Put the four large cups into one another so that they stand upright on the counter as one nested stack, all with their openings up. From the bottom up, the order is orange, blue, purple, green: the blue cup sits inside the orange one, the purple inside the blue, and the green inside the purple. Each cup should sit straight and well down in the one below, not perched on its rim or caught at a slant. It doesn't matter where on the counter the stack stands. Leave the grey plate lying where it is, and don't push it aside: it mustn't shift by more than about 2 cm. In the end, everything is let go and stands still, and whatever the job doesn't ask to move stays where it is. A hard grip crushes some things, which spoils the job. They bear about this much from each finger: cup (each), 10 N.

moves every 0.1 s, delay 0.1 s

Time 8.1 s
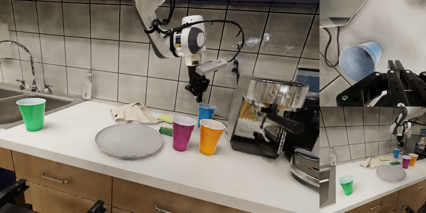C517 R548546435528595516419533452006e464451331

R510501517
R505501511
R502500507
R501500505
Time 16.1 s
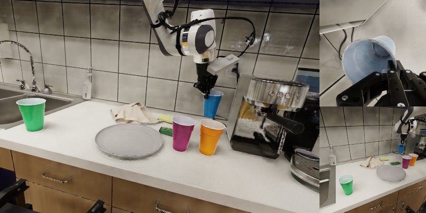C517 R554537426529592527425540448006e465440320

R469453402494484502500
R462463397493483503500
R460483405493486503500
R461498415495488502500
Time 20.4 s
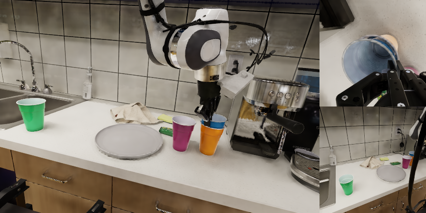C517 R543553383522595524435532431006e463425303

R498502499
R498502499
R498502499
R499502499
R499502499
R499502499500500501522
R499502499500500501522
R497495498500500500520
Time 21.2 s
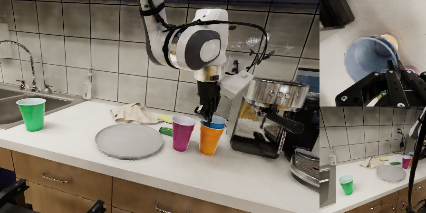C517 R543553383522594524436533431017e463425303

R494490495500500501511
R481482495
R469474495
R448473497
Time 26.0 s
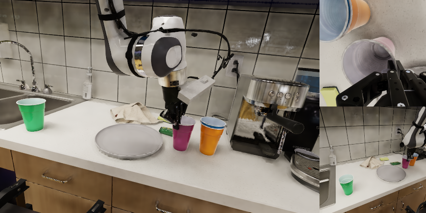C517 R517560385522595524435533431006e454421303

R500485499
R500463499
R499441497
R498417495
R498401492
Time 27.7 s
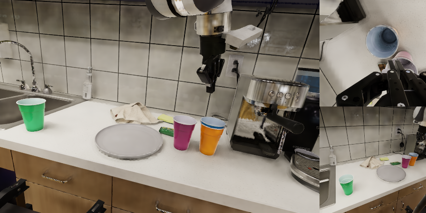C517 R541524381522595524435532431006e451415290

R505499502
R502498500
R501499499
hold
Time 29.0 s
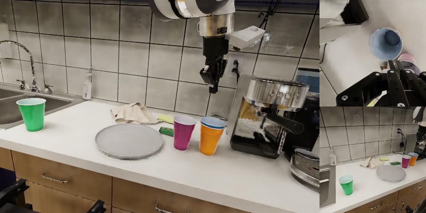C517 R542524382522595524435533431006e452415291

R495504500500500500522
R490509501500500500522
R475522502500500500520
R461535502500500500511
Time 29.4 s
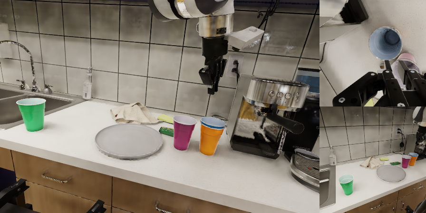C517 R540525383522595523436532430026e451416292

R448547503
R440554503
R443550502
R449543500
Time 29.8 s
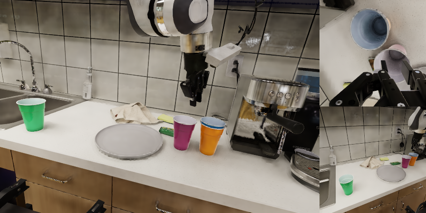C517 R525540385521595523436531429029e450416295

R464530499
R475519498502502499500
R486509498502502499500
R492503498502502499500
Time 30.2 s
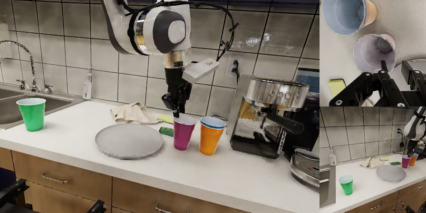C517 R516548385521595523436531429029e449417297

R495500499
R495500499
R495500499
R495500498
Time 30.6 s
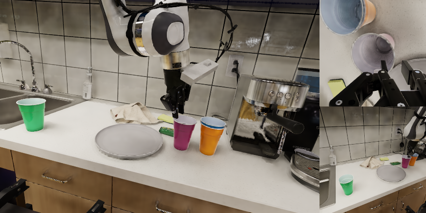C517 R516548385521595523436532430029e449417297

R496499498
R498498498
R500497498
R501497498
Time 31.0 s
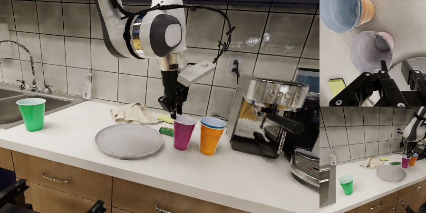C517 R515549385522595524435532431029e449417297

R501497498
hold
hold
hold
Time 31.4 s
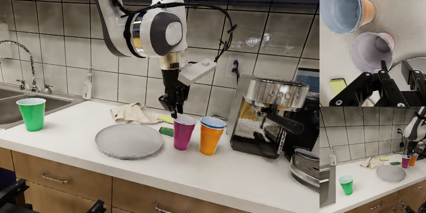C517 R515548384522594524435533431029e449417297

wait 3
R502509501
R503516501
R506527504
R509536507
R510536509
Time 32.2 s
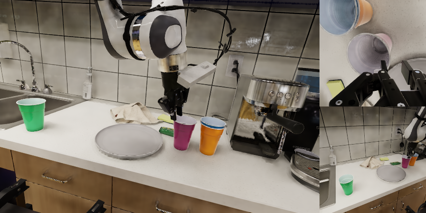C517 R515552384522595523435532431029e450418299

R511533511
R511522512
R510512512
R509506510
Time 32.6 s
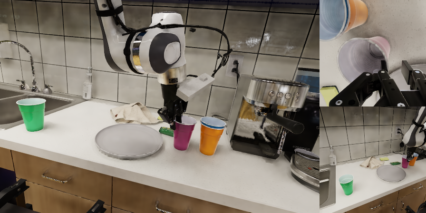C517 R516559384522595523434531431029e453421303

R508503509
R507503508
R507503507
R506504506500499499478
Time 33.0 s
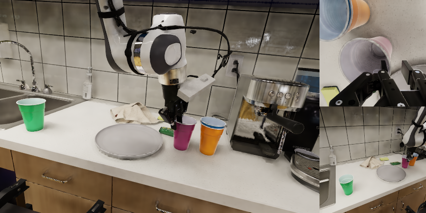C517 R516559385522595523435532431029e454422304

R504504505500499499478
R502503503500500499480
R501501501500500500489
hold
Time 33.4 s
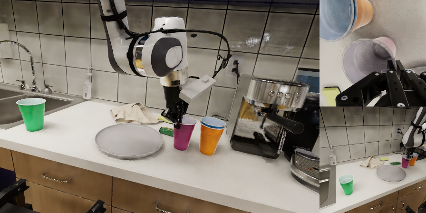C517 R518560386522595524435532431006e454423306

R499498499
R499498499
R498498499
R498498499
R498498499
R499498499
R499498498
R499498498
R499498498
R499499498
R499499498
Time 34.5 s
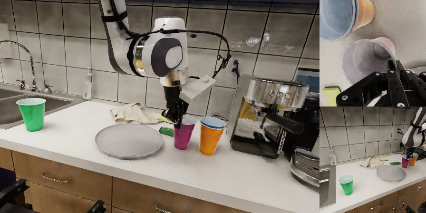C517 R518560387522595524436533431006e454423306

R499500498
R499500498
R499500498
R499500498
hold
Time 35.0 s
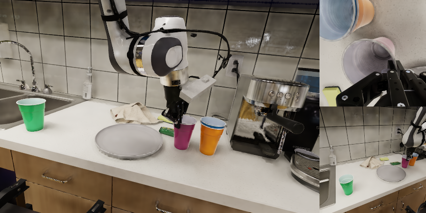C517 R518560386522595524435532431006e454423306

hold
R501501501502500498500
R503501504504500496500
R504492504504500496500
R503485504503500497500
R502462503501502499500
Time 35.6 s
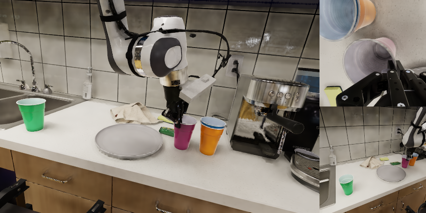C517 R518559387524594525436535431006e453421304

R501440503500503500500
R499418502499507502500
R499403503498511502500
R501404503499513501500
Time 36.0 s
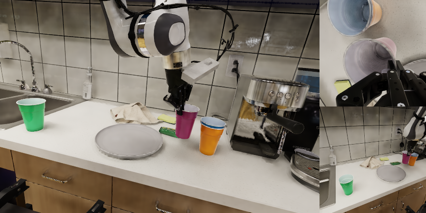C517 R518540387523595523433533433006e448416295

R504412502500514500500
R512437501500513499500
R520459500499511499500
R536490499499510498500
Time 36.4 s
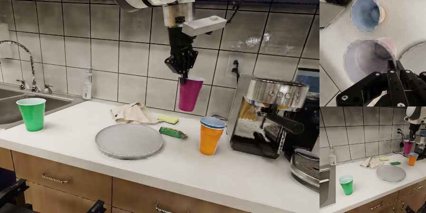C517 R518516387523595521425532441006e443412283

R548513498499510498500
R558527497499510498500
R565532499499509498500
R558525505500506497500
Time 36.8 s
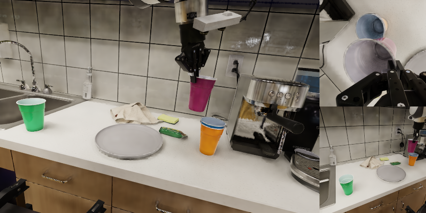C517 R529519382524595518420530448006e445413285

R549518508500503497500
R534510511500500497500
R523505512501499497500
R517502512501499497500
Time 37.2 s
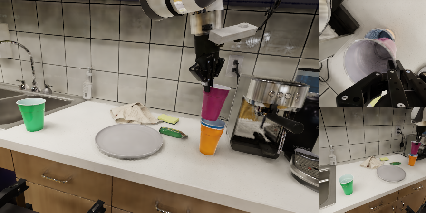C517 R538523382525595516419530450006e449415291

R514501511501499497500
R513502510
R513503509
R512503508
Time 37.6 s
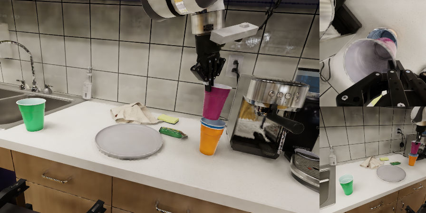C517 R539523383526595517419531450006e449415292

R509503505
R505502504
R501500502
hold
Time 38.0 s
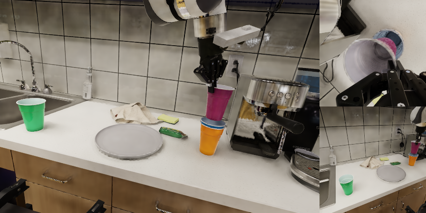C517 R542524384528595517420533450006e450416294

R498498500
R498499499
R498499498
R498499498
R498499498
R498499498
R498499498
R498499498
R497506498
R497512498
R497531498
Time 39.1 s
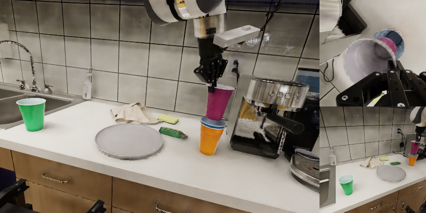C517 R542524385528595517420532450006e451417295

R498548498
R500559499
R502563500
R503555501
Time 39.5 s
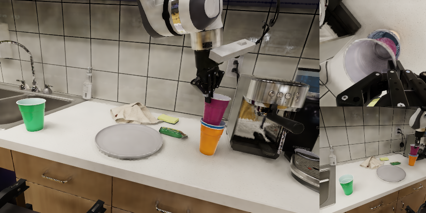C517 R540537384527595517420532450006e453419299

R503545502
R503532502
R503524502
R502514502
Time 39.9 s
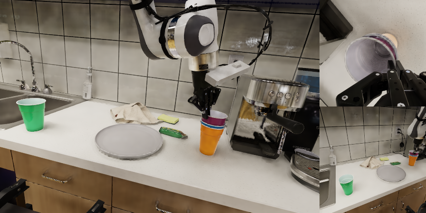C517 R541549384527595517419532450006e456423305

R502509501
R502505501
R502504501
R502504501
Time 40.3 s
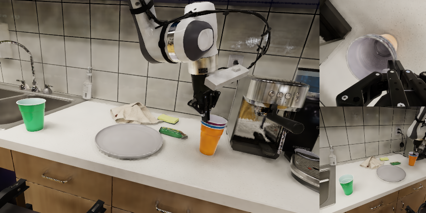C517 R541550384527595517420532450006e457424306

R502504502
R501504501
R501504501
R501503501
hold
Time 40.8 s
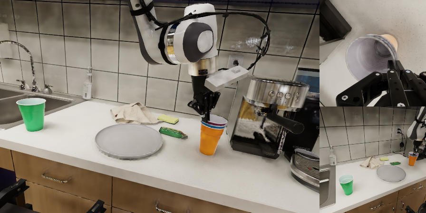C517 R541551384528595517420532450006e457424306

hold
hold
hold
R501499501500500500522
R501499501500500500522
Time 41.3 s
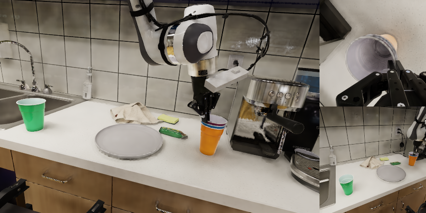C517 R541551384528595517420533450009e457424307

R496494500500500500520
R491489498500500500511
R470484499
R450479500
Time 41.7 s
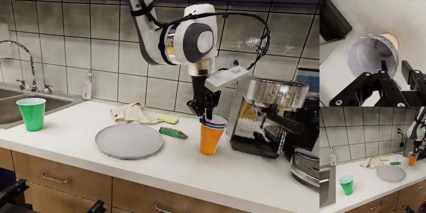C517 R541550385528594518420533449029e455423306

R424478499
R406479496
R396483493499503502500
R394485490499503502500
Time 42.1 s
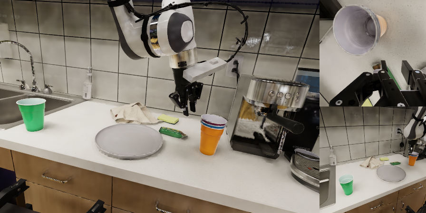C517 R519546390529594518422534448029e448419301

R396488488499504502500
R399489487500504501500
R401491487500504501500
R402492488500503501500
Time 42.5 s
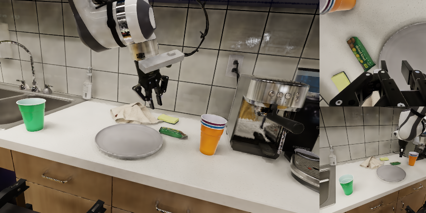C517 R489544391528594518421533448029e440414293

R402492490500503501500
R404493491500503500500
R406494492499504499500
R408495492499504499500
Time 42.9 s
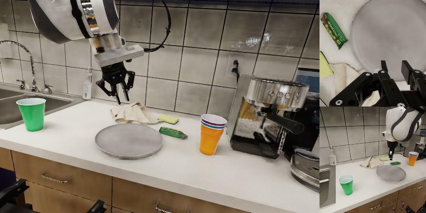C517 R458543393526595518421531448029e435412288

R410496493500503498500
R412496495500503498500
R413496498500504498500
R414496501500504497500
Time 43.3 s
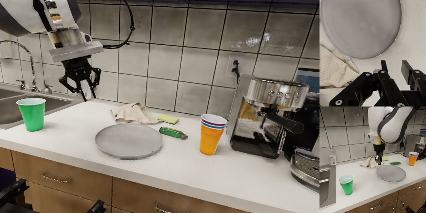C517 R428543392525595518421531447029e429412288

R413499504500504498500
R412503506500504498500
R412507507499504498500
R412509508499505498500
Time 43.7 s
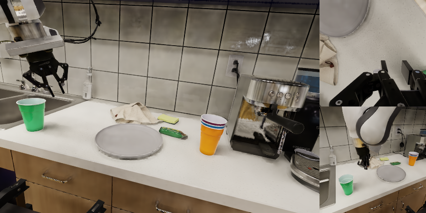C517 R400542393525595519421531447029e423414292

R414511509499505497500
R416512509500505497500
R428512509500505497500
R438513509500505497500
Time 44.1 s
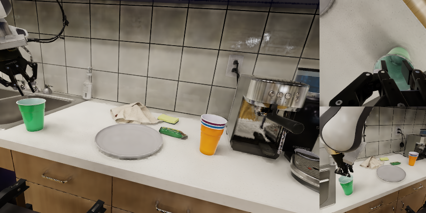C517 R373545395525595518421531447029e414418300

R458511508500505497500
R473509507500505497500
R488505505500504497500
R497501503501504497500
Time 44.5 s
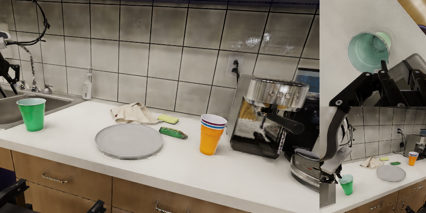C517 R361548397525595517421530447029e408423306

R501499501501504497500
R503498499501504497500
R503497498501504497500
R503498498501504497500
